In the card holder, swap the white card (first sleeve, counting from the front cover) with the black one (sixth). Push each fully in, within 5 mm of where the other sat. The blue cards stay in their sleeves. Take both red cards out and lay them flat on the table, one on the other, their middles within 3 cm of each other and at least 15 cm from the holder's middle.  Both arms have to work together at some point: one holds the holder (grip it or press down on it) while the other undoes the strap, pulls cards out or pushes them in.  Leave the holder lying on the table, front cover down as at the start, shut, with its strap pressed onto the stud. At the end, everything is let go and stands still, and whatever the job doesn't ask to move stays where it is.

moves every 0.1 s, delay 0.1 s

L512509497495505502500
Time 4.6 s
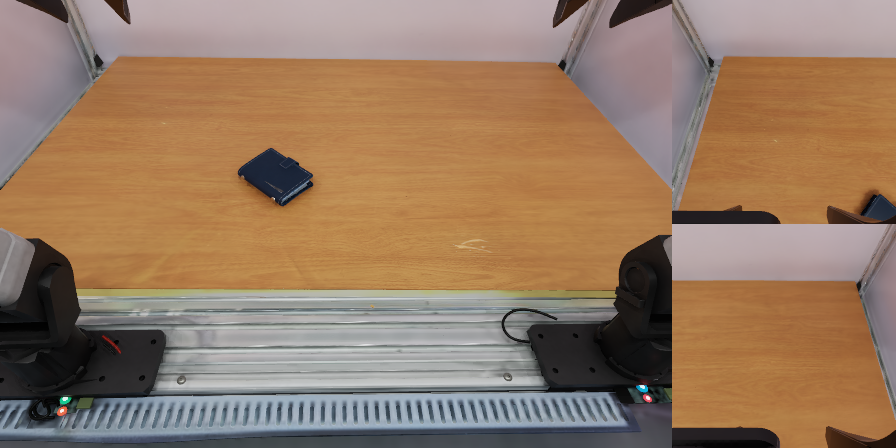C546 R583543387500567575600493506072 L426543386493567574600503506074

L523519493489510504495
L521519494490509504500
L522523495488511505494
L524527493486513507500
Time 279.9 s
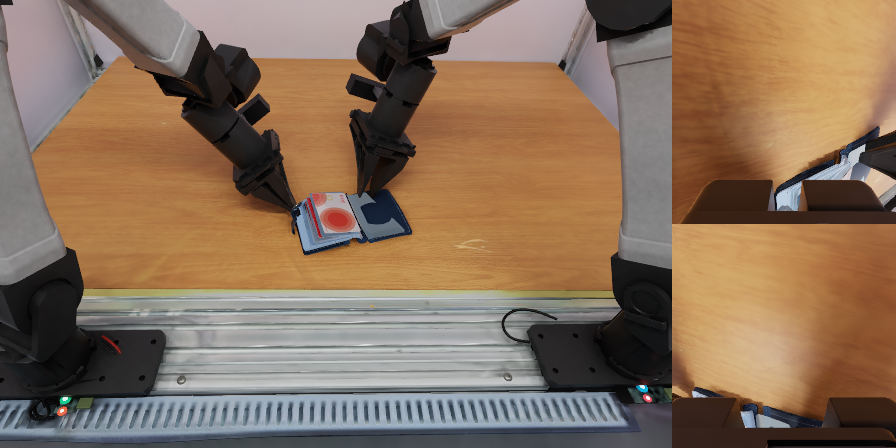C546 R515603368465593487589537527018 L488603360557582498581445520000

R491477497502499506500
R492477497502499506500
R492477497502499506500
R492477497501499506500
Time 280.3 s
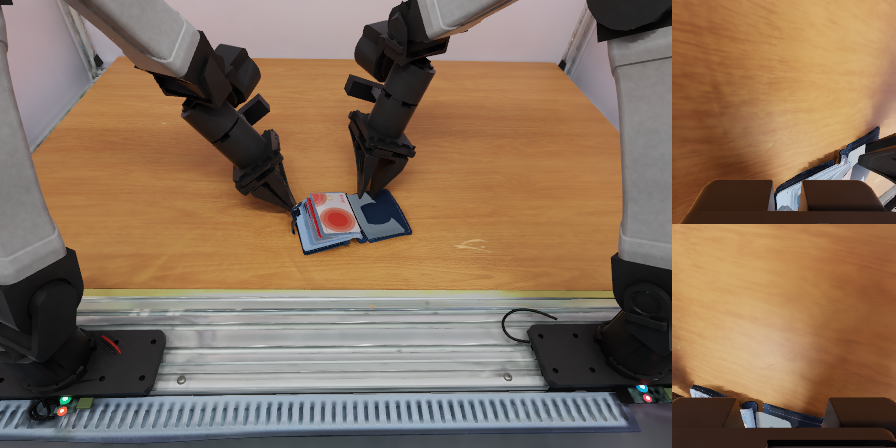C546 R515603367466593487589536527018 L488603360556582498581445520000

R491479499502499506500
R491484501502499505500
R493490501501499504500
R496495501
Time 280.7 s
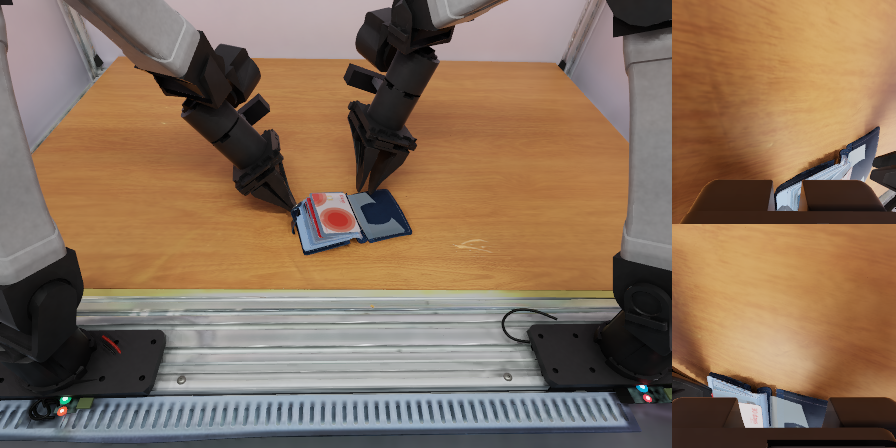C546 R514598366463592488588539529018 L488603360556582498581445520000

R497497502
R498498503
R499498503
R499498504
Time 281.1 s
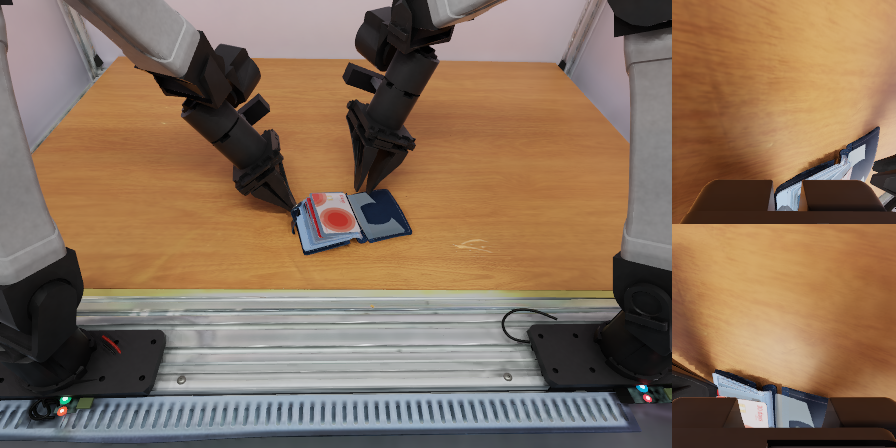C546 R514598366462592487587540529018 L488603360556582498581445520000

R499498503
R499498503
R500499502
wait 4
R498501504
R496503507499501500500
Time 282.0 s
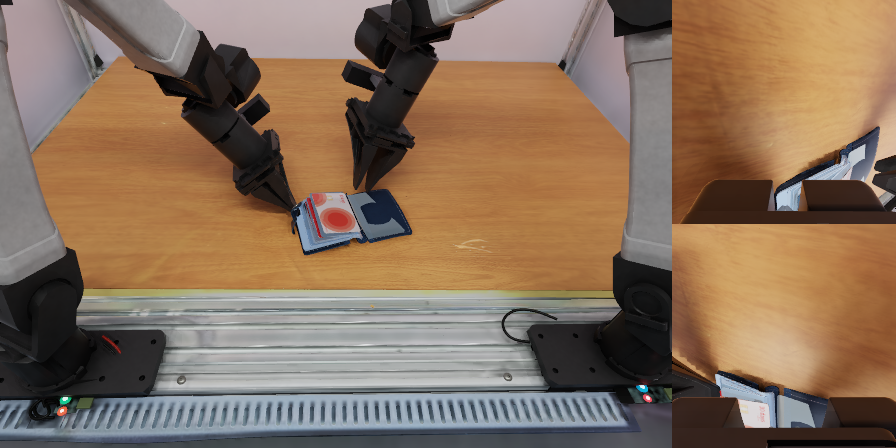C546 R513597366462591487587540529018 L488603360556583498581445520000

R495505509
R496510508497501499500
R499519503495501498500
R501527499495501497500
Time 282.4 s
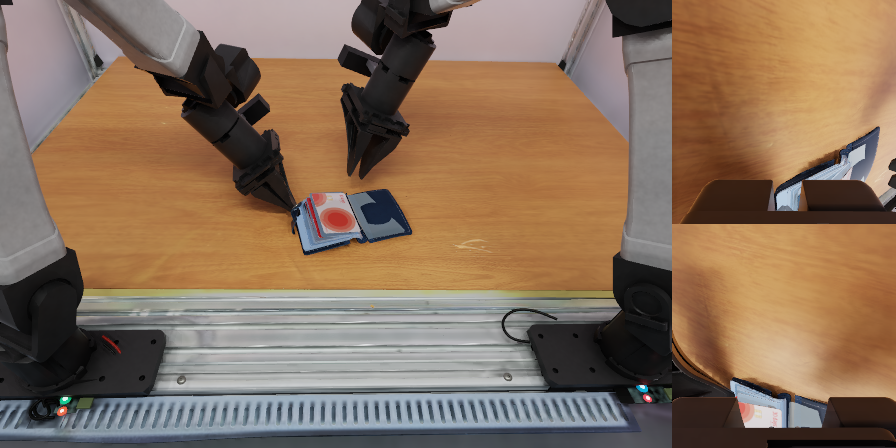C546 R510594370459591491586542531018 L488603360556583498581445520000

R503526496495501497500
R503523496495501497500
R504521495495501497500
R504524495495501497500
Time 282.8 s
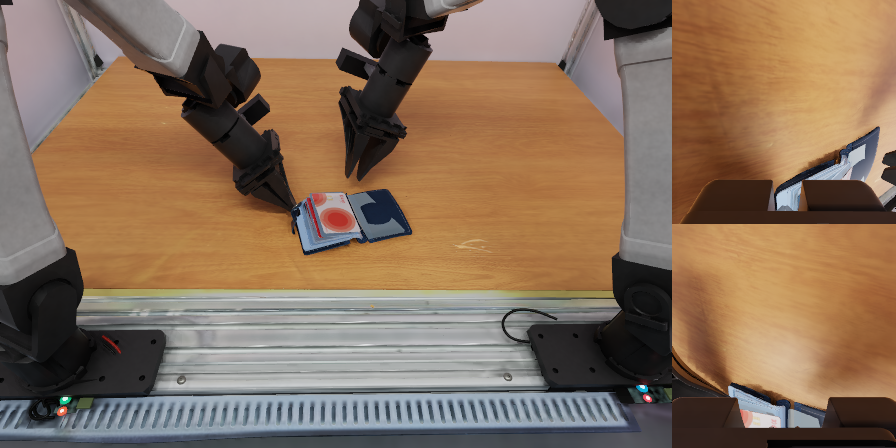C546 R510595371459591490586542531018 L488603360556583498581445520000

R504527495495501497500
R504529494495501497500
R505531493494501496500
R507533491493501496500
R507534490493501496500
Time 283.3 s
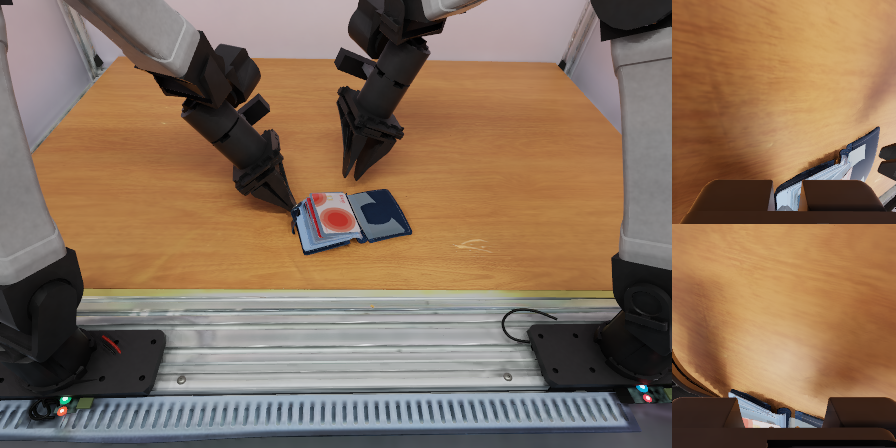C546 R509597372458590492585542531018 L488603360556583498581445520000

R508532489493501496500
R508528488493501496500
R508526488493501496500
R508526489493501496500
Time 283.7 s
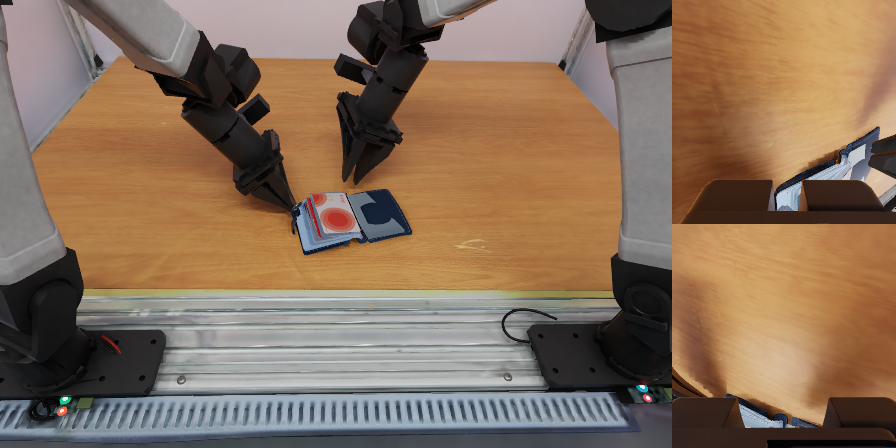C546 R509599372458590492585542531018 L488603360556583498581445520000

R508526489493501496500
R508525489493501496500
R507521490493501496500
R504512495496501498500
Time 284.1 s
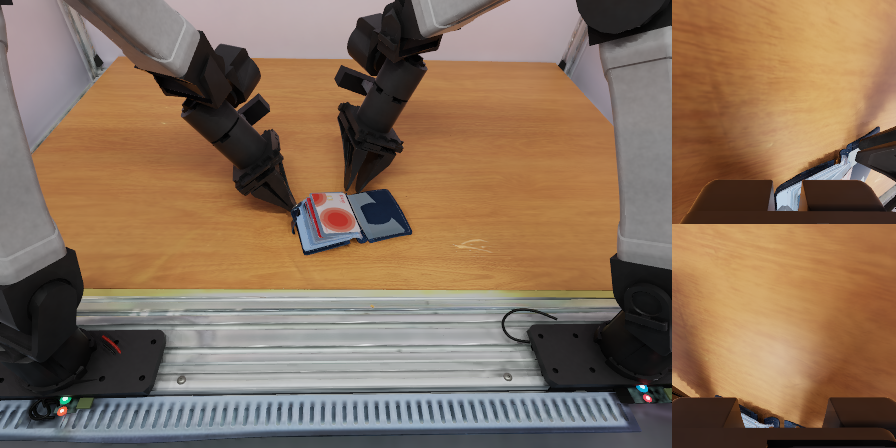C546 R510602370460591489586542530018 L488603360556583498581445520000

R503508497
R503507497
R503507497
R503507497
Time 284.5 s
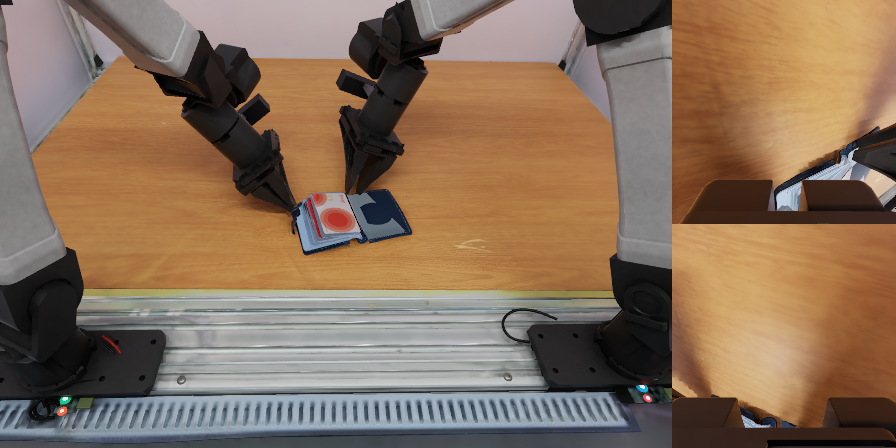C546 R510603370459590488586543529018 L488603360556583498581445520000

R503507497
R503507498
R503507498
R504507498
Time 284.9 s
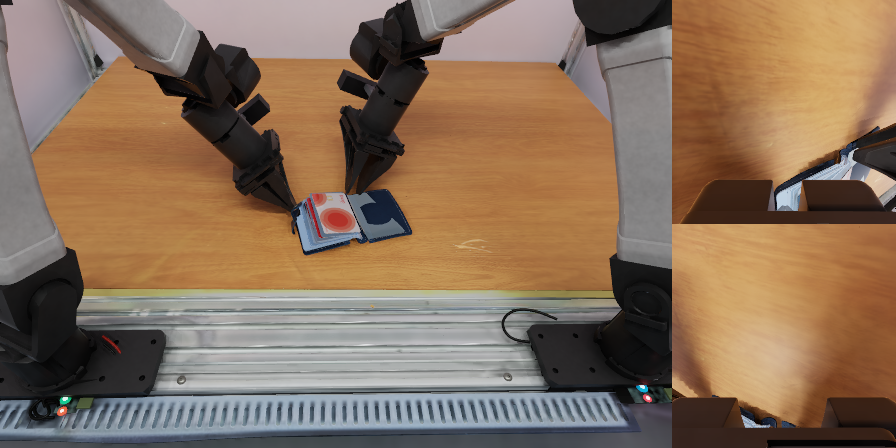C546 R510603370459590487586543528018 L488603360556583498581445520000

R504507498
R504507498
R504507498 L499499499
R504507498500500497500 L497499498
R504507498 L496498497
R504507498 L495497496
R504507498 L492493496
R503507498 L491489497
R503507498 L492485499
R503507498 L493480505503499496500
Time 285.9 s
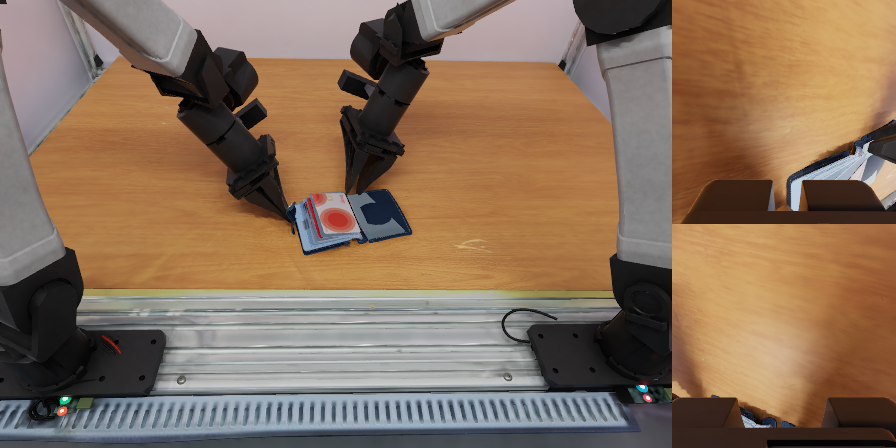C546 R510603370459590487586543528018 L485603357553585495584449520000

R503507498 L494477507504499495500
R503507498 L495475508504499494500
R503507498 L506473505507496493500
R503507498 L518471503510494492500
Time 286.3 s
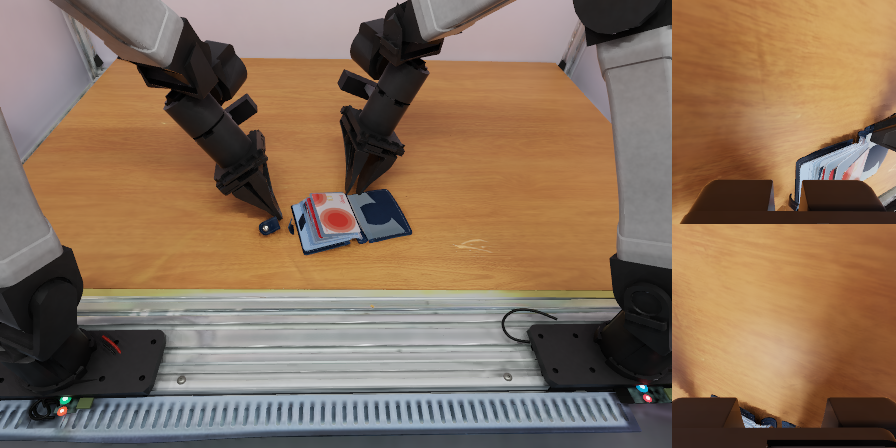C546 R510603370459590487586543527018 L482600356551586495584450520000

R503507498 L525469499511491491500
R503507498 L529471494509489492500
R503507498 L529479496504490493500
R503507498 L529486501501492494500
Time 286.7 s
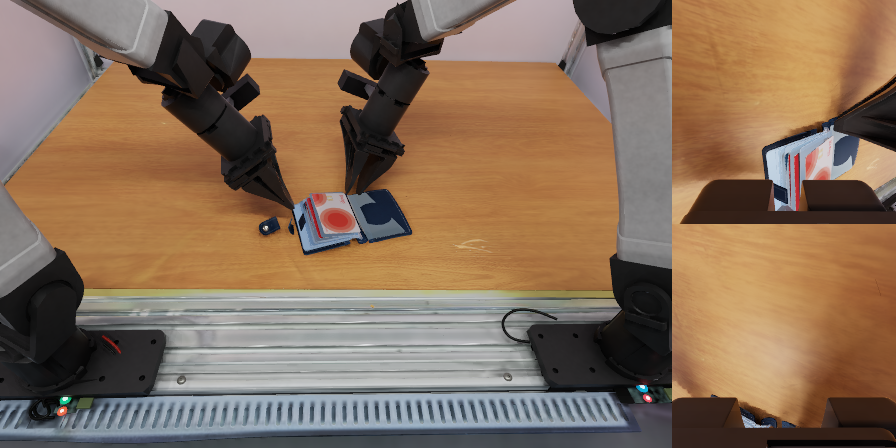C546 R510603370459590487586543527018 L488594355555583509582444516000

R503507498 L527491504499493495500
R503507498 L524493504498495496500
R503506498 L522494505498496496500
R503507498 L519492508499496495500
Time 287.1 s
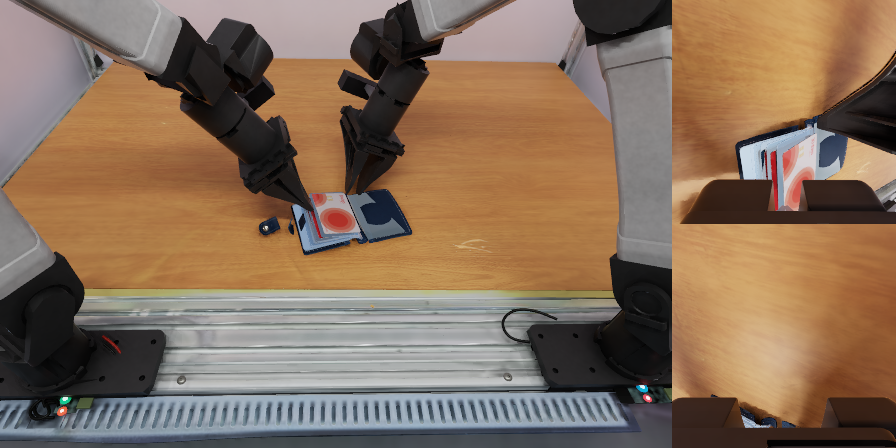C546 R510603370459590487586543527018 L494594353554583511581445519000

R503507498 L520487510500496494500
R503507498 L520486511501497493500
R503507498 L521486511501498493500
R503507498 L521487510500498493500
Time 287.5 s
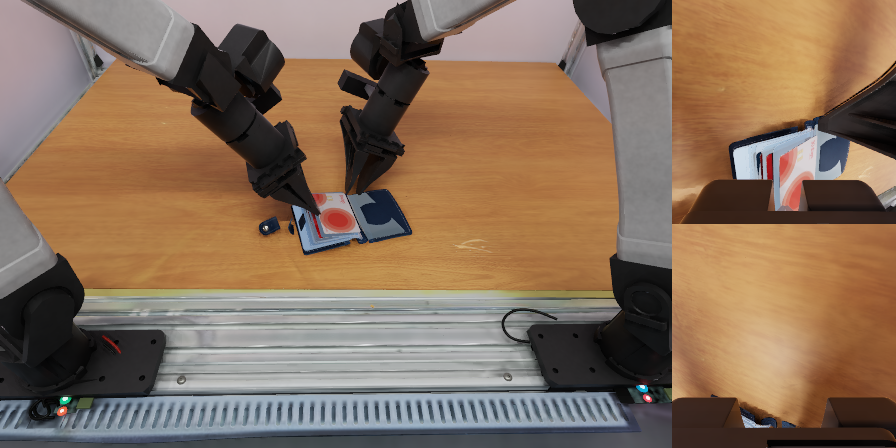C546 R510603370458590487586543527018 L496596353553584512582446520000

R503507498 L521486509500498493500
R503507498 L521486509501498493500
R503506498 L518486509501498493500
R503506498 L515486509500498494500
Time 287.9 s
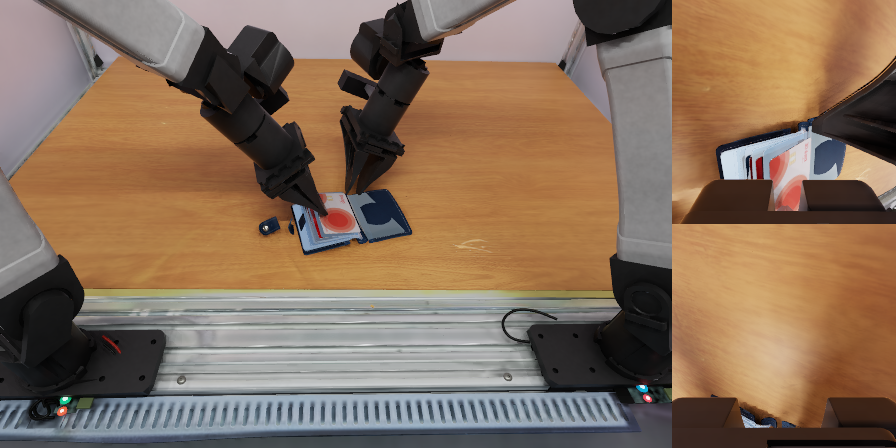C546 R510603370458590487586543527018 L499596353553584512581446520000

R503506498 L513486509500498494500
R503507498 L513485509500499493500
R503507498 L512486507500499493500
R503507498 L512486507500499493500
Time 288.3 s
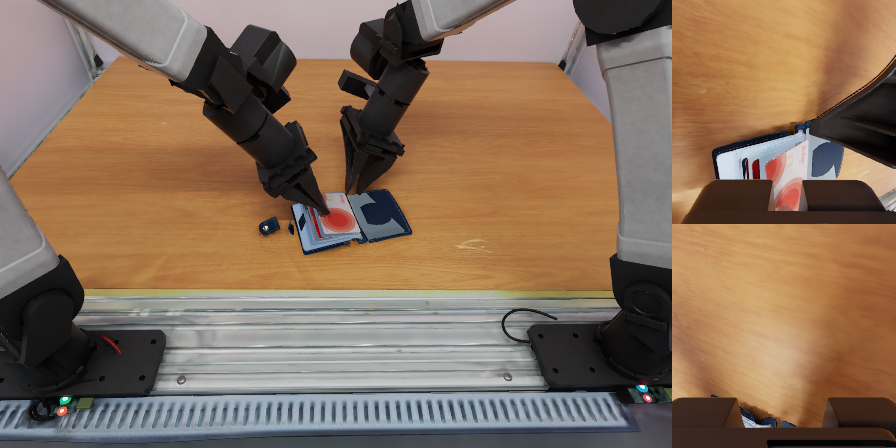C546 R510603370458590487586543527018 L499596354553584513581445521000

R503506498 L511487505500500494500
R503507498 L508491503499500496500
R503507498 L504495501
R503507498 L502499500
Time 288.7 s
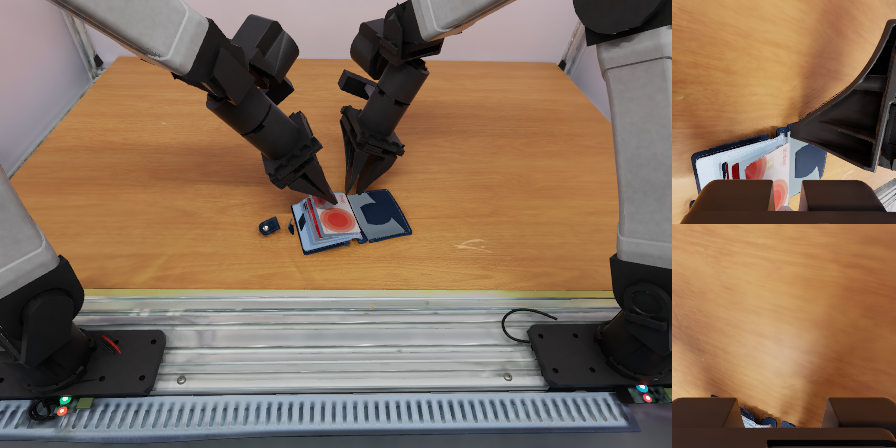C546 R510603370458590487586543527018 L502592356557581513578442521000

R503506498 L500500499
R503507498
R503506498
R503507498
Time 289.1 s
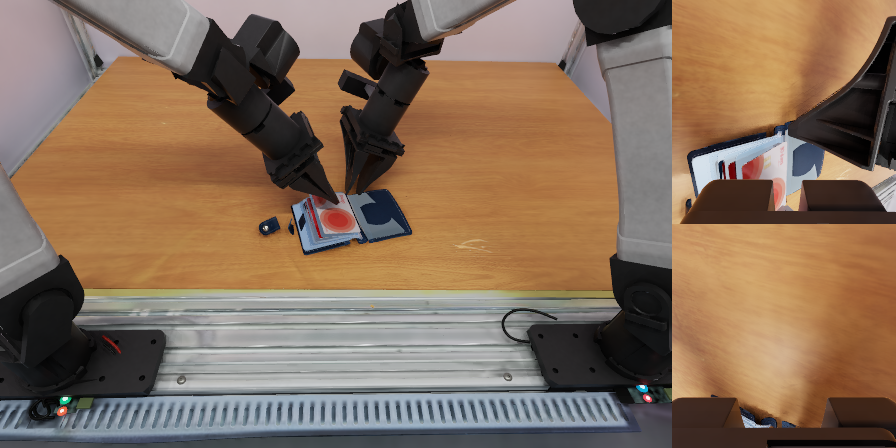C546 R510603370458590487586543527018 L502592356557581512578441522000

R503507498
R503507498 L504502503501500499500
R503506498 L510505505
R503507498 L513508506500501499500
R503506498 L514508504
R503507498 L511505503
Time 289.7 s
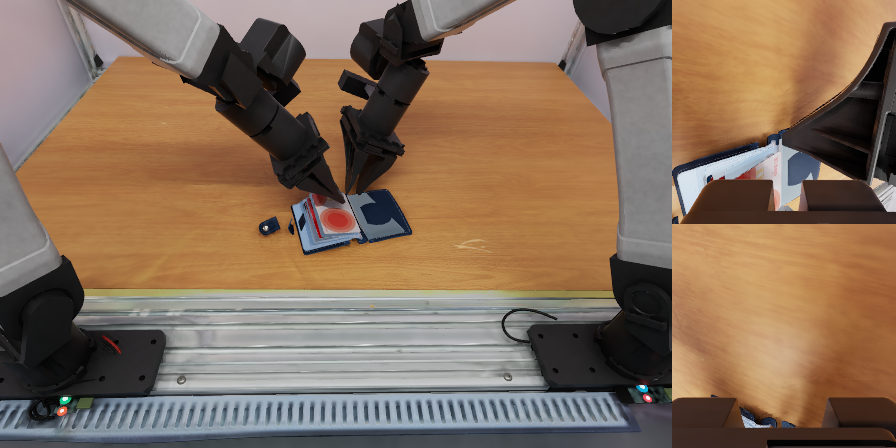C546 R510603370458590487586543527018 L505594358558580513577440521000

R503507498 L507504501
R503506498 L504505500
R503507498 L502508500
R503507498 L501510498
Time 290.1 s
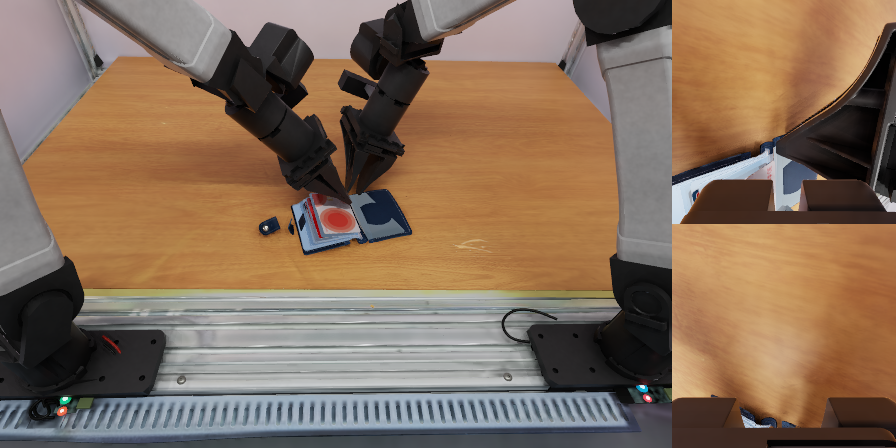C546 R510603370458590487586543527018 L507595359559579513577439520000

R503507498 L500509497
R503507498 L499507496
R503507498 L499507495
R504507498 L499509495
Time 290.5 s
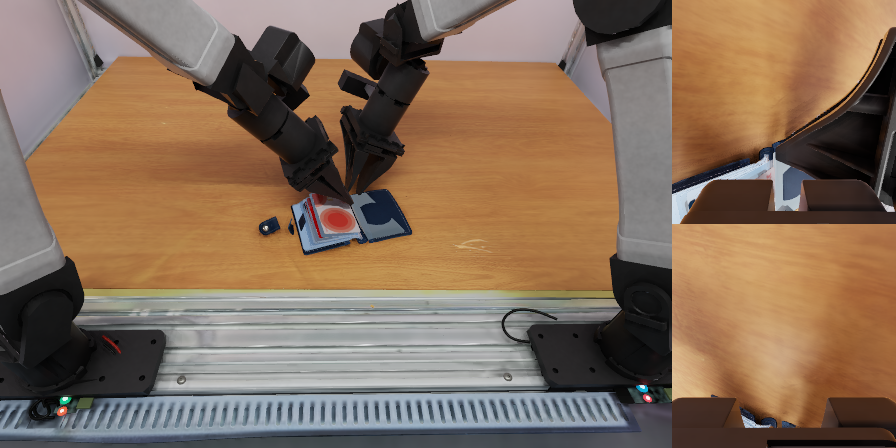C546 R510603370458590487586543527018 L508596360560579514577439520000

R503507498500499497500 L499510495
R503507498 L498511494
R503506498 L498511494
R503507498 L498512494
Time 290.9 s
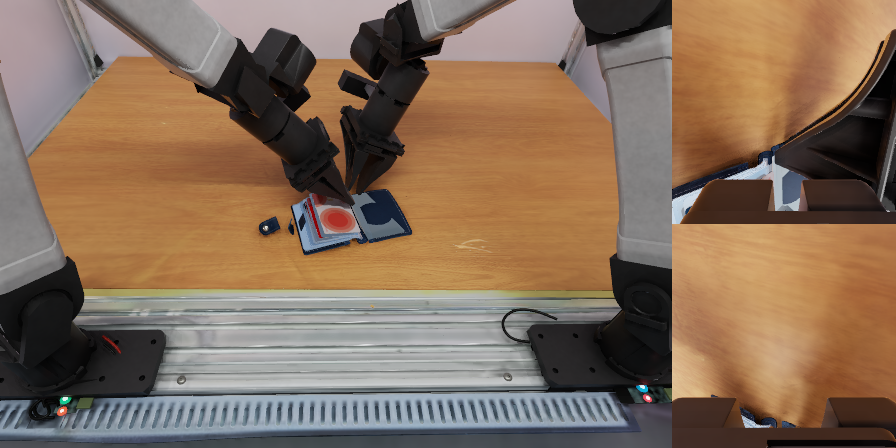C546 R510603370458590487586543527018 L508597360560579514576438520000

R503507498 L497512493
R503506498 L497510492
R503507498 L496508492
R503507498 L496508492
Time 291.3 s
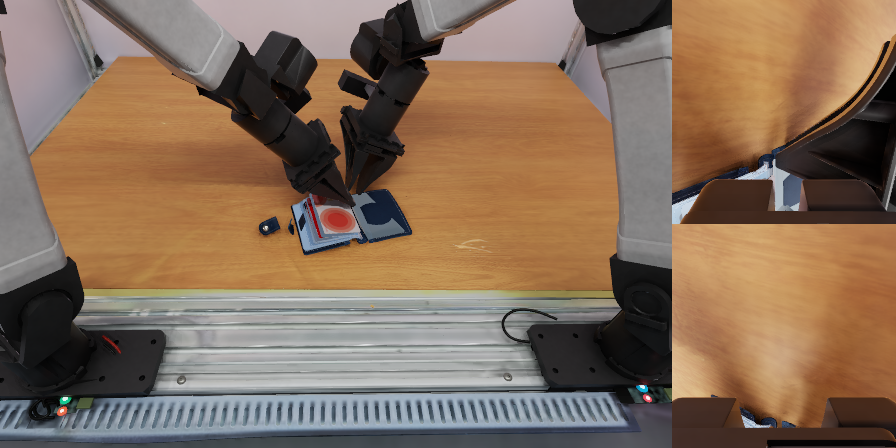C546 R510603370458590487586543527018 L509598360560579514576438520000

R503506498 L496508493
R503506498 L496509493
R503507498 L496508493
R503507498 L497506495
R503506498 L498504498
R503506498 L498503499
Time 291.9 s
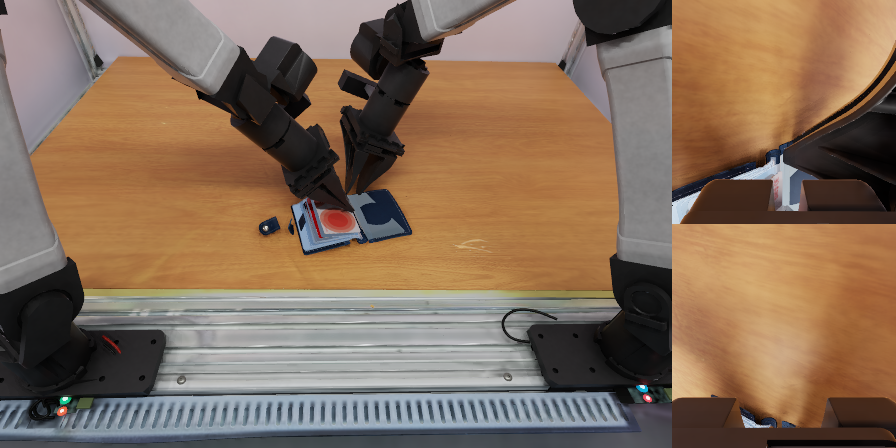C546 R510603370458590487586543527018 L508599359559579513577439520000

R503506498 L498503499
R503506498 L498503499
R503507498 L498503499
R503506498 L499502499
R503506498 L499502499
R503506498 L499502499
R503506498 L499502499
R503506498 L499502499
R503507498 L499502499
R503506498 L499503499
R503506498 L500504499
R503507498 L500505499
R503506498 L501506500
R503506498 L501506499
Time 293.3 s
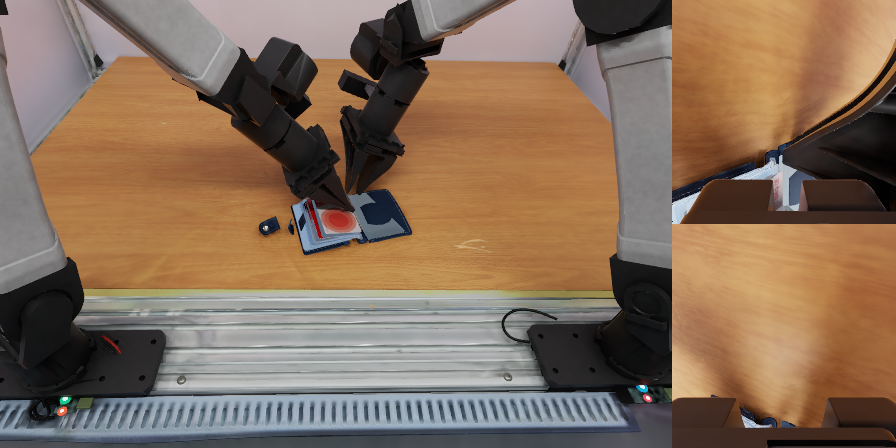C546 R510603370458590487586543527018 L509599359560579513576439520000

R503507498 L501506499
R503506498 L502506499
R503506498 L503506500
R503506498 L504506500
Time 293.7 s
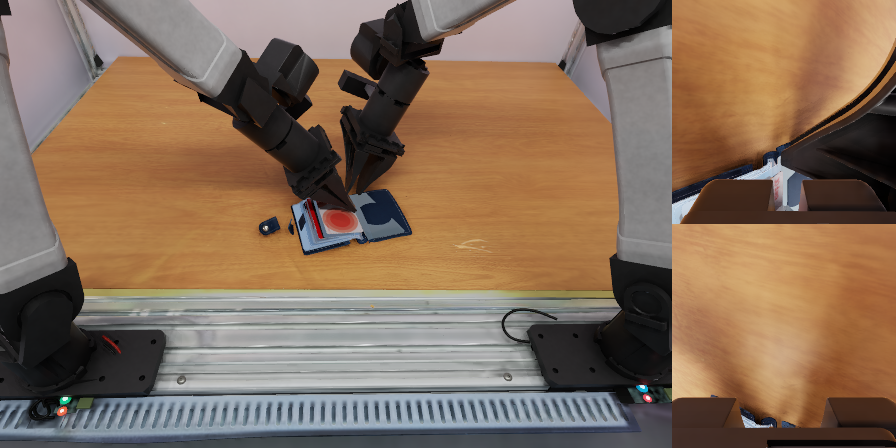C546 R510603370458590487586543527018 L509599359560579513576438521000

R503506498 L505507500
R503506498 L504506500
R503506498 L503506500
R502506498 L502506500
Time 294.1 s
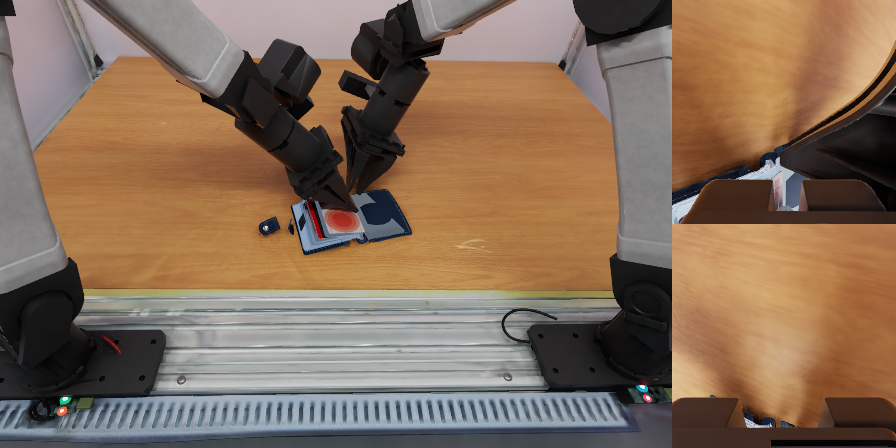C546 R510603370459590487586543527017 L510599359560579513576438521000

R502506498 L502506500
R503506498 L502506500
R503506498 L502506500
R502506498 L502506500
R502506498 L502506500
R503506498 L502506500
R503506498 L501506500
R502506498 L501506500
R502506498 L501505500
R503506498 L501506500
R502506498 L501505500
R502506498 L501505500
R502506498 L503506501
R503506498 L505506501
R503506498 L506506501
R502506498 L506506502
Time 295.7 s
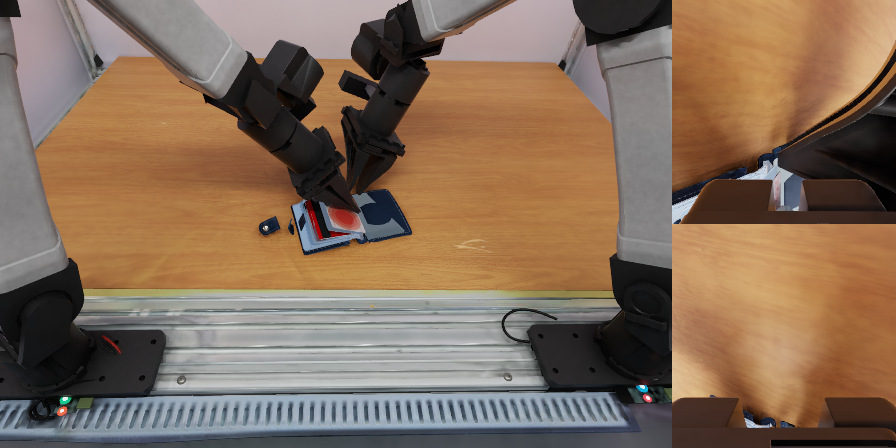C546 R510603370459590487586543527017 L511600359560579513576438521000

R502506498 L504505502
R502506498 L502503503
R503506498 L501502504
R503506498 L501502504
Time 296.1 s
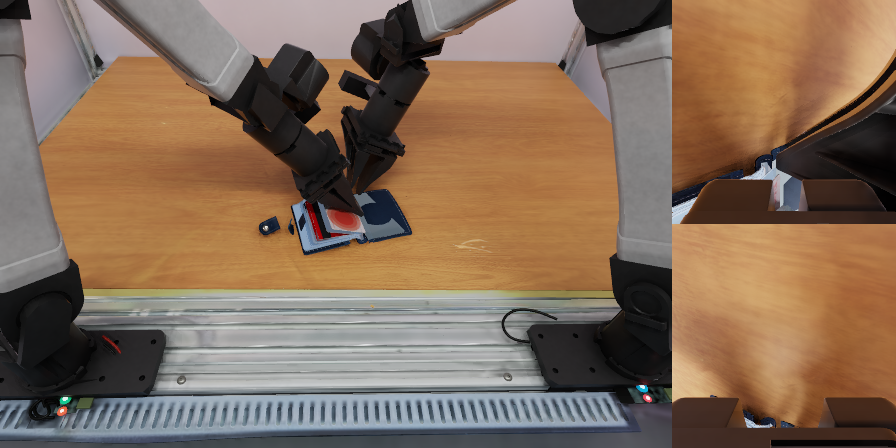C546 R510603370458590487586544527017 L512601358560579512576439521000

R503506498 L501502504
R502506498 L500501504
R502506498 L500500504
R502506498 L499500504
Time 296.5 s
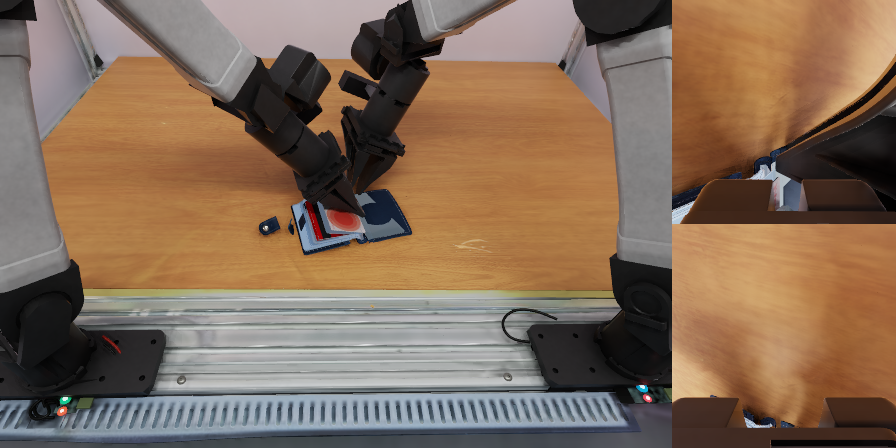C546 R510603370458590487586544527017 L512601358560579511577439521000

R503506498 L499500503
R503506498 L499499503
R502506498 L499499503
R502506498 L499499503
R503506498500499497500 L500499502
R503506498 L500499502
R503506498500499497500
R502506498
R502506498
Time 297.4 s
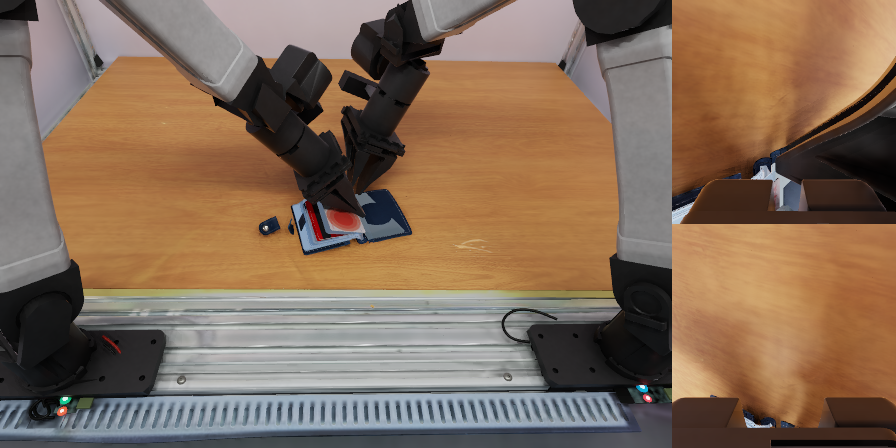C546 R510603370458590487586544527017 L512601359559580511577440521000

R502506498
R502506498 L498496500
R503506498 L495493499
R503506498500499497500 L493489499
R502506498500499497500 L491487498
R503506498500499497500 L492487499
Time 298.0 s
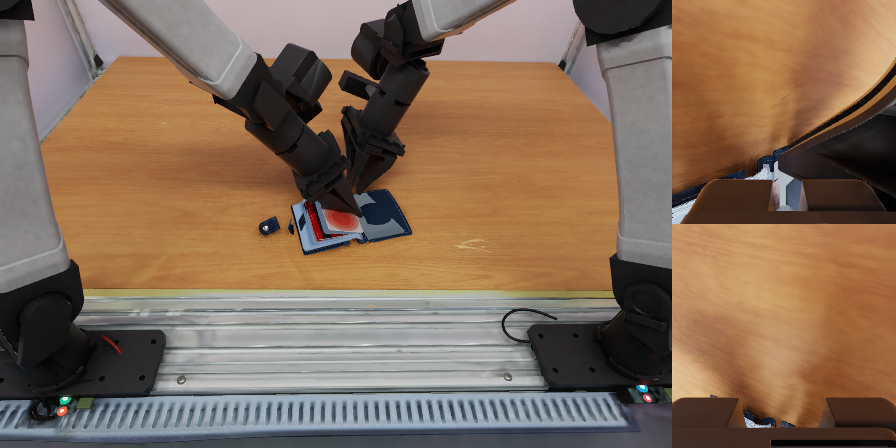C546 R510603370458590487586544527017 L511601358557581511578442521000

R503506498500499497500 L494487499501500496500
R503506498500499497500 L495487499501500496500
R503506498500499497500 L496488498501500496500
R503506498500499497500 L497488498500500496500
